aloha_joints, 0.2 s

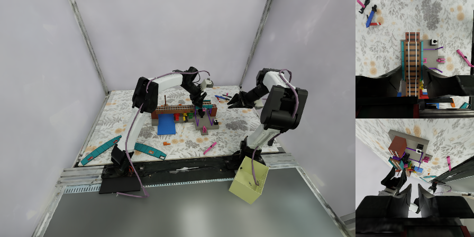R joints -22 74 65 -73 -32 65, 240 -270 199, 31 46 -83, -94 -1 -35, 18. L joints -43 133 123 -43 32 36, 365 -135 129, 1 -72 -69, -100 0 -2, 58. Camera -381 67 707, 73 -6 -69, -8 -100 0
[-0.758, 2.329, 2.141, -0.753, 0.557, 0.633, 0.67, -0.381, 1.292, 1.128, -1.274, -0.559, 1.140, 0.21]

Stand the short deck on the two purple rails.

[-0.762, 2.328, 2.108, -0.727, 0.556, 0.632, 0.20, -0.381, 1.292, 1.128, -1.274, -0.559, 1.140, 0.22]
